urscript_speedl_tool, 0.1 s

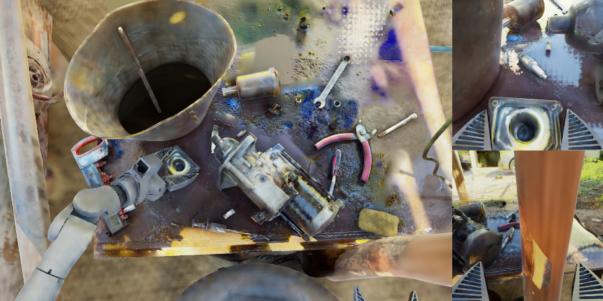R 341 990 -7, 8 35 93, 99 3 -10, 119. L -156 1103 345, 52 67 53, 71 0 -70, 99. Camera 1132, -2 94 33, 100 2 0

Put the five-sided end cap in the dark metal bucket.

speedl(in_tool([0.000, 0.000, 0.000, 0.00, 0.00, 0.00]), a=5) # right
rq_move(2) # right
speedl(in_tool([0.113, 0.077, -0.107, -0.21, -0.06, 0.17]), a=5) # left
rq_move(132) # left
